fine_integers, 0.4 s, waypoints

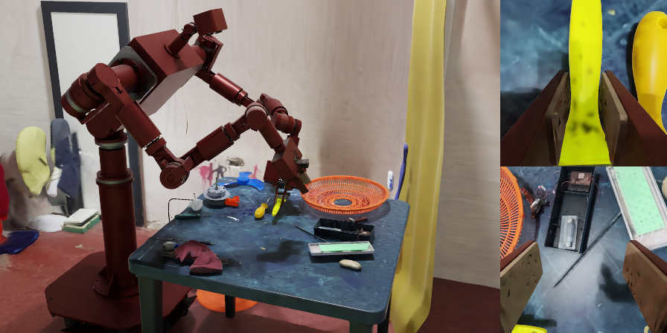R 584 -132 191, 52 19 -83, 11 -98 -16, 50. L 449 35 40, -8 -45 -89, -98 -11 14, 17. Camera 960 -1679 830, -32 88 -34, 94 34 0
58410,-13197,19126,-28392,-894,-8142,4962,44929,3456,3989,20508,-17800,3430,1674

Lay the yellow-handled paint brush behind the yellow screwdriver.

58382,-13124,19030,-28418,-805,-8121,4996,44820,3188,2015,20196,-18009,3426,1292
